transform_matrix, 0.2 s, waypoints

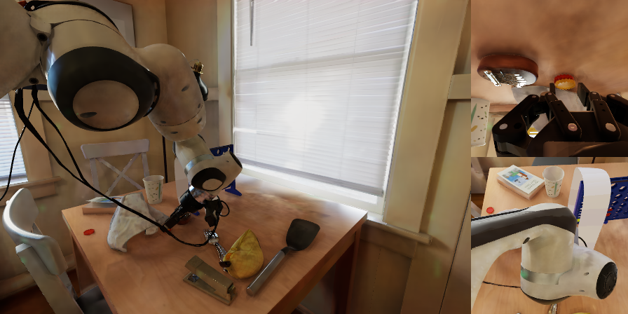R 523 174 23, -43 57 -71, -80 -60 0, 40. Camera 174 -503 434, 70 68 -23, 70 -71 0
matrix: 0.427 -0.798 -0.426 0.523 -0.562 -0.603 0.566 0.174 -0.709 -0.002 -0.706 0.023; gripper: 0.040

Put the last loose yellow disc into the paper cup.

gripper: 0.000
